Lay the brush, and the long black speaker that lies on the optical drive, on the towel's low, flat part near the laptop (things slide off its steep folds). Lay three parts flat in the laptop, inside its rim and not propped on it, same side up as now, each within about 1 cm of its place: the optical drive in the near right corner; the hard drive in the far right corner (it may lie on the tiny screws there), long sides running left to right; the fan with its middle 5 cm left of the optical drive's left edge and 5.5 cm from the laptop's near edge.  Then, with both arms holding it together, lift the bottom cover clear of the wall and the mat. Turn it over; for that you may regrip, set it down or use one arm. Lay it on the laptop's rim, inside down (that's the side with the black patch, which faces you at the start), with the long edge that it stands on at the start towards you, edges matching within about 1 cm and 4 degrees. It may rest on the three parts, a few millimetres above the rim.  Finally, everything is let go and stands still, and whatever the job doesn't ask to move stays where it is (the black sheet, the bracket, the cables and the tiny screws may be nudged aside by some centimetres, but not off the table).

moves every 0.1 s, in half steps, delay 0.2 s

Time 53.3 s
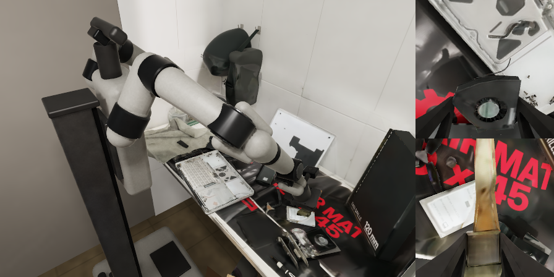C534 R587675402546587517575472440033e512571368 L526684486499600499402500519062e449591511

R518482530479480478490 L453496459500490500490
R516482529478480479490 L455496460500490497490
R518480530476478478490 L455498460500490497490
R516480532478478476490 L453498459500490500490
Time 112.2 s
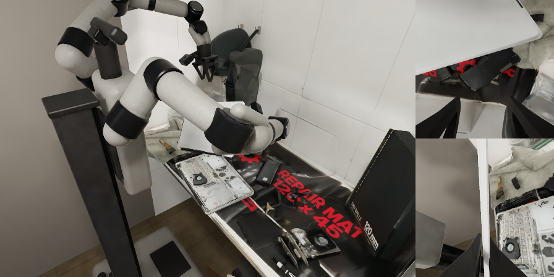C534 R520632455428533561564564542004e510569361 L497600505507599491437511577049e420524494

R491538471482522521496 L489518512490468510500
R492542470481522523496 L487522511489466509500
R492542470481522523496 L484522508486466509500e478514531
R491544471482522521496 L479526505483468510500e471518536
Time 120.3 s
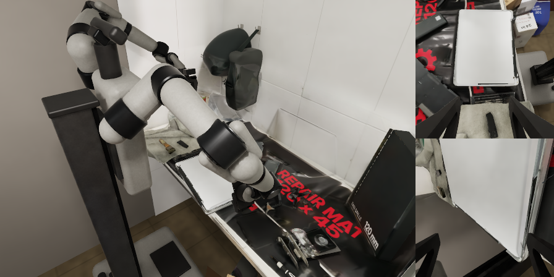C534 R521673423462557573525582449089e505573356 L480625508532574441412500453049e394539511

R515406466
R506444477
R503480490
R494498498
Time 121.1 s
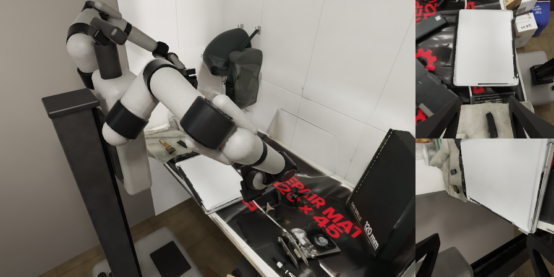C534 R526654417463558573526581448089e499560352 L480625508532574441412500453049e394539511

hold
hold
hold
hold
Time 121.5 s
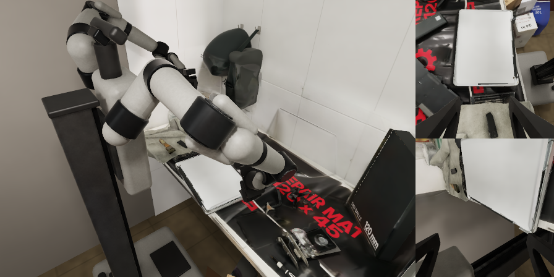C534 R525654416463558573526582448089e499560352 L480625508532574441412500453049e394539511

hold
hold
hold
hold
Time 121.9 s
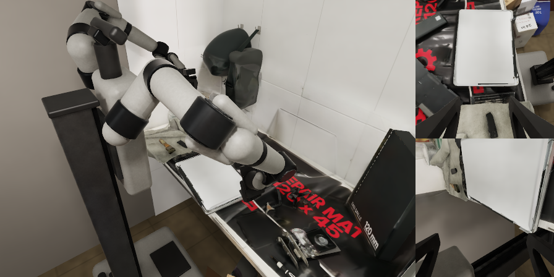C534 R525654416463558573526582448089e499560352 L480625508532574441412500453049e394539511

hold
hold
hold
hold
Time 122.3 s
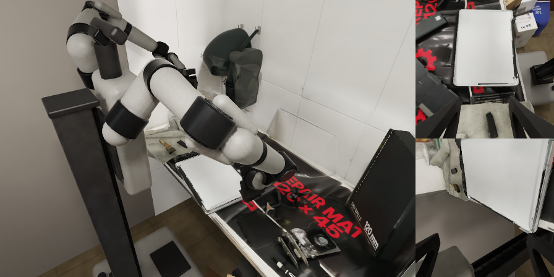C534 R525654417463558573526582448089e499560352 L480625508532574441412500453049e394539511

hold
hold
hold
hold
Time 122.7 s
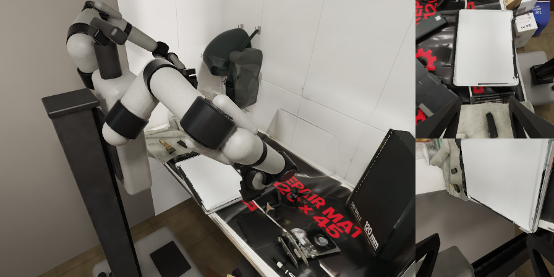C534 R525654417463558573526582448089e499560352 L480625508532574441412500453049e394539511

done
